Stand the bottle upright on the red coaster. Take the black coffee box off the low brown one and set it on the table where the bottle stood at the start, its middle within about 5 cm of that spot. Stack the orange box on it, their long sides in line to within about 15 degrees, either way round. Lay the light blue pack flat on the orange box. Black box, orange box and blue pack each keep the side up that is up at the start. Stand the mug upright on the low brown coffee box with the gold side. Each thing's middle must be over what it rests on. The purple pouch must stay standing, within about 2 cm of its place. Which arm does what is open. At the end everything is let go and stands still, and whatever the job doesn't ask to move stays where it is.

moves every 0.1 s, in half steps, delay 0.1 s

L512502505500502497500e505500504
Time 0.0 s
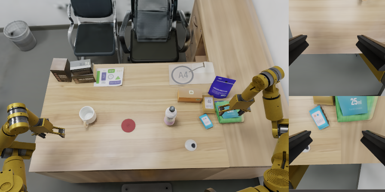C563 R616785362501600502600499500092e651733324 L377786331501600500600499503091e342739304

L545508515499508492500e518504513
L589516528499516486500e537506524
L630522542500524482500e554508535
L665524550502530479500e572508542
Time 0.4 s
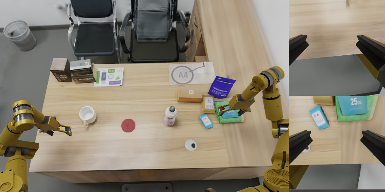C563 R616785362501600502600499501092e651733324 L390788336508600500599492494091e346740307

L692524555505534475500e587506545
L711524558509538477500e597504546
L725522557514542478500e610498543
L731516552520544480500e617494539
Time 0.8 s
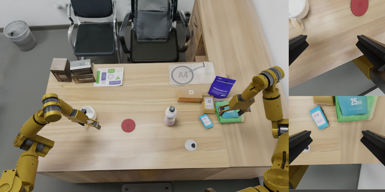C563 R616785362501600502600499500092e651733324 L431793350526596502591476467091e364741316

L732510545525544482500e620490531
L727504538530546483500e622486522
L717498529534544487500e619482514
L700492520535542490500e611476508
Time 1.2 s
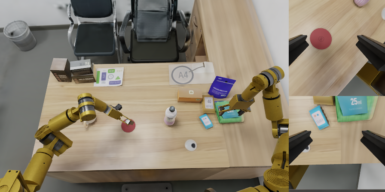C563 R616785362501600502600499500092e651733324 L480795361541590511571476434091e387739322

L681486512535540493500e604476501
L658480505535534493500e589478494
L629480496529530496500e572482493
L592484494523522498500e556484492
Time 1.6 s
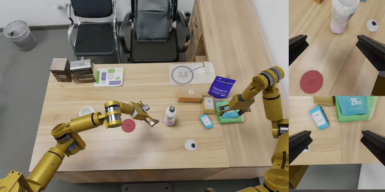C563 R616785362501600502600499500092e651733324 L515792365551583522548493413091e406735322

L556488492513512498500e531490495
L521498494503506500500e513496498
L505500497
L503498497
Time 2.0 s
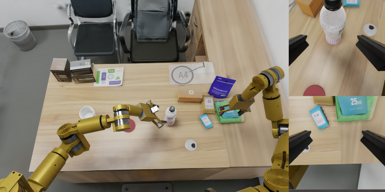C563 R616785362501600502600499500092e651733324 L525791365554581524541500409091e413733321

L503498497
hold
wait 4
L510506503
L519510508
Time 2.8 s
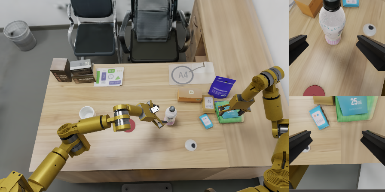C563 R616785362501600502600499500092e651733324 L526791365554581524541500409091e414733321

L522510508
L522512508
L522514508
L520516507
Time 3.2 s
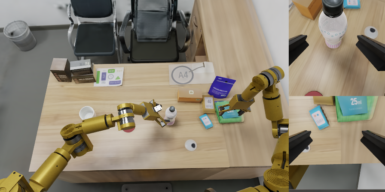C563 R616785362501600502600499500092e651733324 L530793367554581524541500409091e418732320

L520514507e514482502
L520514507e514480502
L517514514
L519516508
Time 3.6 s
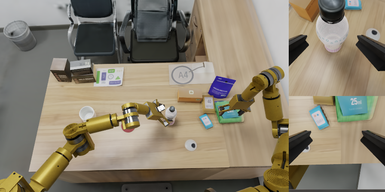C563 R616785362501600502600499500092e651733324 L534796369554581524541500409091e422729320

L520516507
L520514507
L515510504e514484499
L509506502e505484504
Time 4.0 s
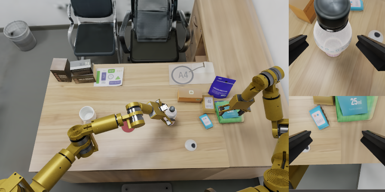C563 R616785362501600502600499500092e651733324 L539799370554581523541499409091e427728318

L504504508502498501495
L506506505500498500495
L507506501500500500485
L507504501500500500488
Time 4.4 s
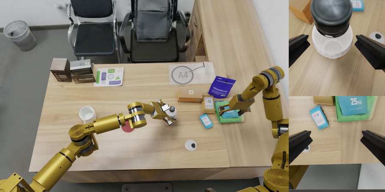C563 R616785362501600502600499500092e651733324 L540801372554581524541500409085e429726317

L503502500500500500469
L500502500500500500476e498490506
L500502500500500500485e498490506
L496500505502500501486
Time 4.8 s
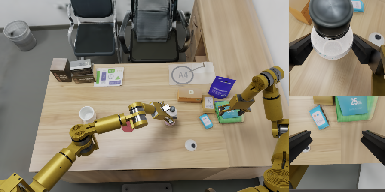C563 R616785362501600502600499500092e651733324 L541801372554581524542499409066e430725317

L499500502502500501486
L499484502
L501470498
L487454500500502500490
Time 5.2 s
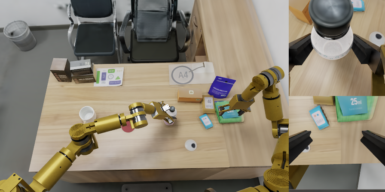C563 R616785362501600502600499500092e651733324 L540800372553581524541500409066e429724318

L473446498500504500490
L462448502
L456456502501502498490e440476533
L473476504e461482522
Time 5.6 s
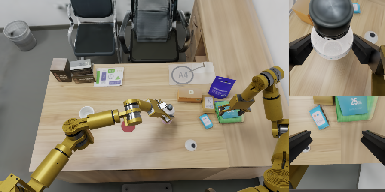C563 R616785362501600502600499500092e651733324 L535789370554581523539499408066e422720322

L487492510
hold
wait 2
L487504502e489502504
L455514504497504500490e454514511
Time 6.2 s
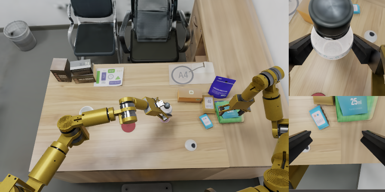C563 R616785362501600502600499500092e651733324 L532787371554581523539500408066e416719325

L411526509496508499490e411526519
L373534511496508499490e371536516
L344538504497508500490e346538506
L332532491498508499490e333534493
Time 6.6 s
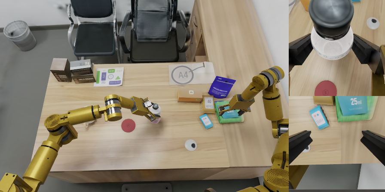C563 R616785362501600502600499500092e651733324 L513792371556581518532498405066e398724327

L331528483500506500490e335528475
L346522477503506503490e355518467
L379514473503506503490e388510465
L423508482e430504475
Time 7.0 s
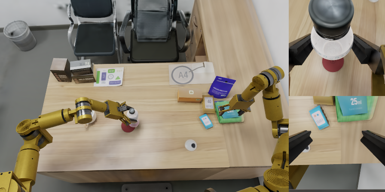C563 R616785362501600502600499500092e651733324 L481797366557581515525500403066e368729324

L467506496e472500490
L493502499
hold
hold
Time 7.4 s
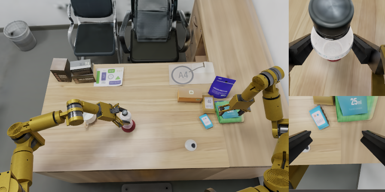C563 R616785362501600502600499500092e651733324 L474798364556581515525500403066e360729321

hold
L500504500
L500504500
L500504500
L500504500
L500506497
L501506498
L500506500
L500504500
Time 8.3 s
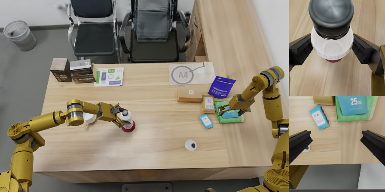C563 R616785362501600502600499500092e651733324 L475798364557581515525500403066e360730321

L500504500
L500506500
L500506500
L498504499
L498504499
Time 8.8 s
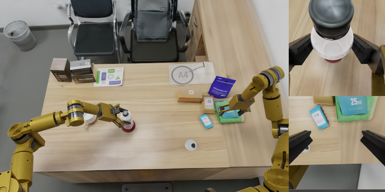C563 R616785362501600502600499500092e651733324 L475799364557581514525500403066e360730320

L500506500
L500506500
L500504500
L500504500
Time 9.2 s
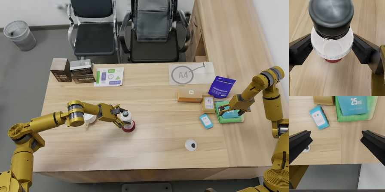C563 R616785362501600502600499500092e651733324 L475800364557581514525500403066e360730320

L501506498
L500506500
L500504500
L500500500
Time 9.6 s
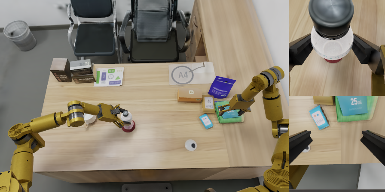C563 R616785362501600502600499500092e651733324 L475800364557581515525500403066e360731320

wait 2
L498498499
hold
L500500500500500500526
L500500500500500500526
L498500499500500500521
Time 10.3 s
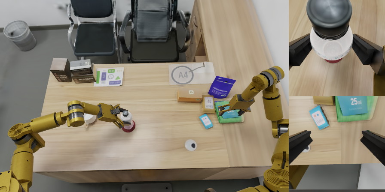C563 R616785362501600502600499500092e651733324 L475800364557581515525500403077e360731320

L500498500500500500506
L487486497
L474476494
L461460493
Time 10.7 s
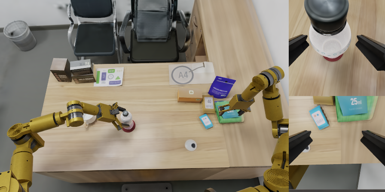C563 R616785362501600502600499500092e651733324 L473800363557581514525500403090e359730320

L451448493
L440434496501490498500
L430426499501482498500
L429426513502476501500
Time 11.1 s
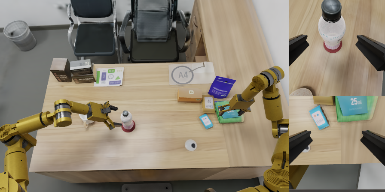C563 R616785362501600502600499500092e651733324 L462788361556581516529499404090e350725317

L430426530502472501500
L435424539503472500500
L436426545503470500500
L439428550503472500500
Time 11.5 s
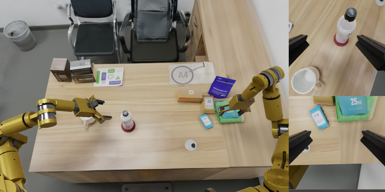C563 R616785362501600502600499500092e651733324 L448773367551581528549499413090e342718314

L441430555501472498500e493480502
L449438551501474498500e499484504
L461448543501480498500
L479470524503490500500
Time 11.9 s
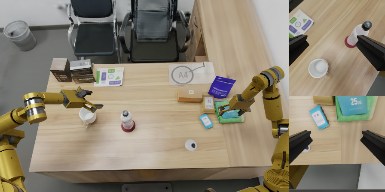C563 R616785362501600502600499500092e651733324 L436760377545581538565499424090e340714314

L496488507
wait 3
L500500506498498499500e503500503
L502504523497494497500e508500506
L502508547497486495500e514502509
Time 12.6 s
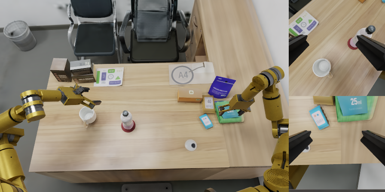C563 R616785362501600502600499500092e651733324 L434757380544581540568499427090e340712315

L500512568496480492500e518504513
L499518585495476490500e524504515
L490526602495472490500e530504520
L480534614495468490500e534506521
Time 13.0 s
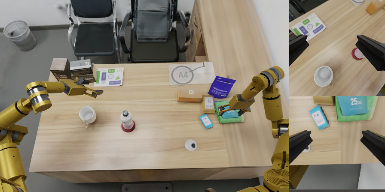C563 R616785362501600502600499500092e651733324 L433759397542579545579492439090e345713318

L466544623496464492500e539508522
L452550627500462494500e542508522
L439554624500462497500e544508522
L425556620503462500500e549510520
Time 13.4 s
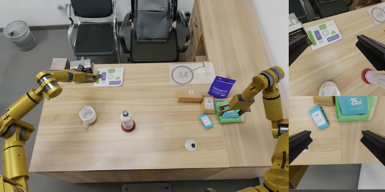C563 R616785362501600502600499500092e651733324 L424768425533577555592487464090e352714322

L414554614504462501500e547510519
L405552600506464505500e548508517
L401542589508466509500e548510514
L400534575508470509500e547510513
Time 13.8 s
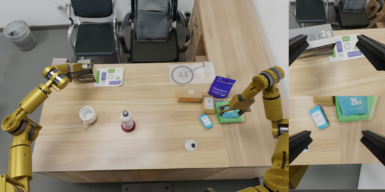C563 R616785362501600502600499500092e651733324 L404778449514574565599489491090e362716326

L405524563509474508500e541508511
L412516551509478511500e536508507
L424510538509482511500e532508506
L440504528506486508500e523506504
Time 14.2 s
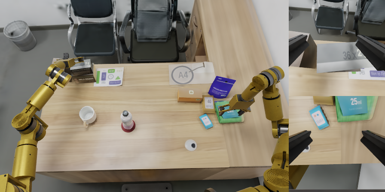C563 R616785362501600502600499500092e651733324 L383782462496570572599496509090e370718328

L453502518505490507500e520504504
L475498511505496504500e507504501
L495500503e503502500
hold
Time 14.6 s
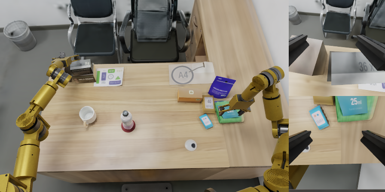C563 R616785362501600502600499500092e651733324 L375783466489567574599500515090e374719328

hold
hold
hold
L500504500500500500460
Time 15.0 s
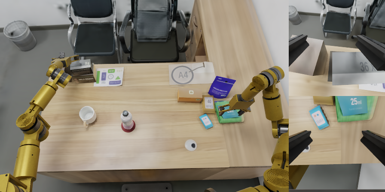C563 R616785362501600502600499500092e651733324 L375783466489567574599500515090e374719328

L498508499499500502460
L498514499499500502460
L500516500500500500460
L501520498500500500468
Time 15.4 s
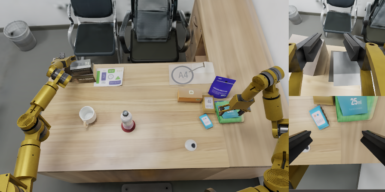C563 R616785362501600502600499500092e651733324 L374785466488567574599500515038e375720328

L501520498500500500481
L500518500
L500514500
L503508490
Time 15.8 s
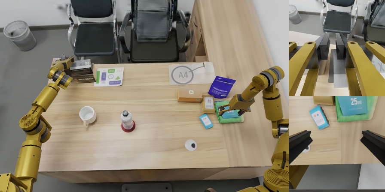C563 R616785362501600502600499500092e651733324 L374788466489567574599500515012e375722328

L504502480
L499502476
L498502477
L498502477
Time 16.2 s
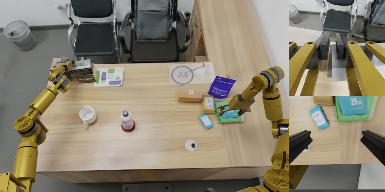C563 R616785362501600502600499500092e651733324 L376789462488567574599501515012e369723326

L501502477
L501502477
L501502477
L499490486
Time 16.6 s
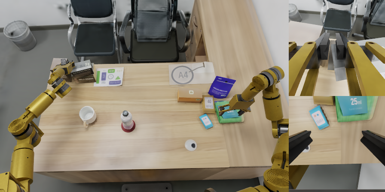C563 R616785362501600502600499500092e651733324 L376789457488567574599501515012e363724324

L498478496
L500460500500500500540
L502448501501500498540
L500438503501500498540
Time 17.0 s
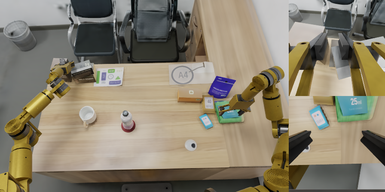C563 R616785362501600502600499500092e651733324 L376784455488567573599501515033e360722323

L499436504500500500540
L502458504501500498537
L502484504501500498523
L497500500500500500509
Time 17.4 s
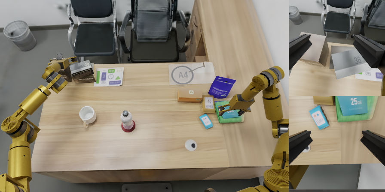C563 R616785362501600502600499500092e651733324 L376774456489567574599500515085e360718324

hold
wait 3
L501500498500498497500e502500501
L501502498501492490500e502500501
L504502498501484480500e504500501
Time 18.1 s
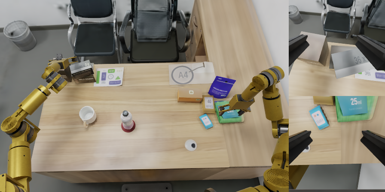C563 R616785362501600502600499500092e651733324 L376774456489567573599498516090e359718324

L504506495499476470500e506500502
L506508492497472463500e506498502
L511506493498466456500e506498502
L512506492497462451500e506500502
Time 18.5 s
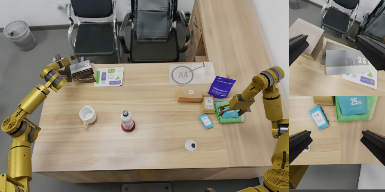C563 R616785362501600502600499500092e651733324 L377776454492570571590475535090e360718324

L516510490496458449500e506500502
L519510490494456445500e506500502
L523508488494456445500e504500501
L523508488492454444500e504500501
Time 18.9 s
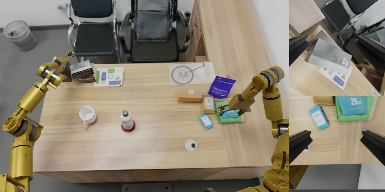C563 R616785362501600502600499500092e651733324 L380778452498574567557446562090e361718325

L526510488490456447500e506500502
L526508488490458450500e506500502
L529504488490460453500e504502501
L526506488489464457500e504502501
